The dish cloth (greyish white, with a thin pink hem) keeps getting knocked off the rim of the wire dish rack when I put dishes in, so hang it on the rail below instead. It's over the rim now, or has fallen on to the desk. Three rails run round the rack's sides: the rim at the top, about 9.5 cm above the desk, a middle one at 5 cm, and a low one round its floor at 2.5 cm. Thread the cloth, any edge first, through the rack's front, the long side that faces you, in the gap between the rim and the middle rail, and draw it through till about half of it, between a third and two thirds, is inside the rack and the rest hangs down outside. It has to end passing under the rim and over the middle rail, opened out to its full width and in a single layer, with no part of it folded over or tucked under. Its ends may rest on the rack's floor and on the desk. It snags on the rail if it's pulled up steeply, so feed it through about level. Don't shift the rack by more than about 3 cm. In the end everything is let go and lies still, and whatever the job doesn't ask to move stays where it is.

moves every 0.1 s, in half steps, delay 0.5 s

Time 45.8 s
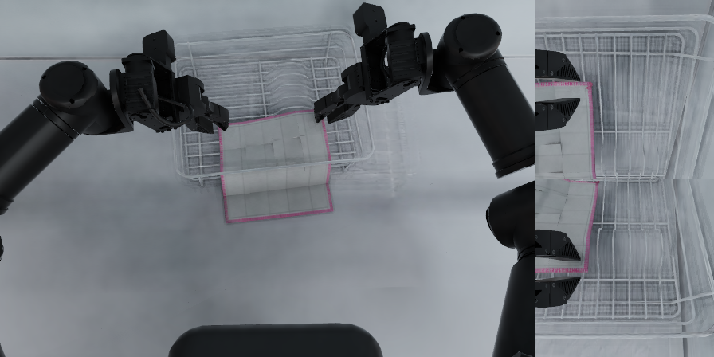C573 R536696344465594504593534510023e593625278 L480697338533594511593466511024e401633267

R549426481518506503500 L462426466518496501500
R553432475520506503500 L462428462520494501500
R548440472518506501500 L466438460518494501500
R533460476514504501500 L474460467514496501500
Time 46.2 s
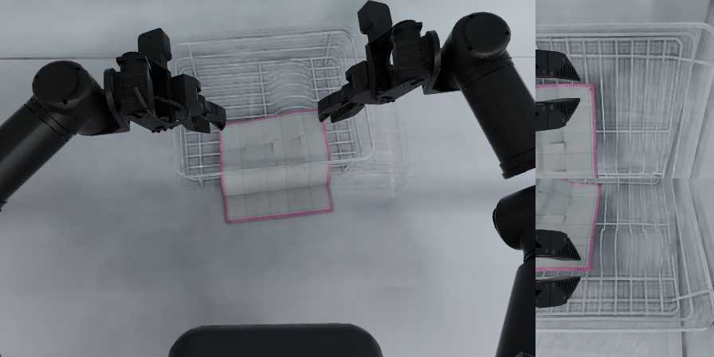C573 R539691344465594506593534510023e599624274 L477691337532594514593466512024e397632264

R525474483510504501500 L481476477510498501500
R513490491 L493490488
R504496498 L498496496
hold
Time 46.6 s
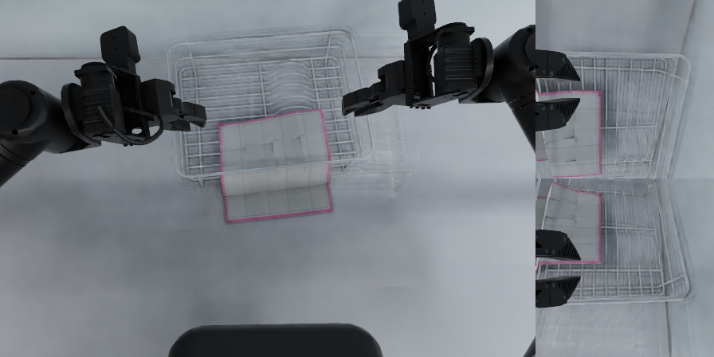C573 R549677339464591519593535509023e612622265 L469677331530591527593466512024e386628255

hold
hold
hold
hold
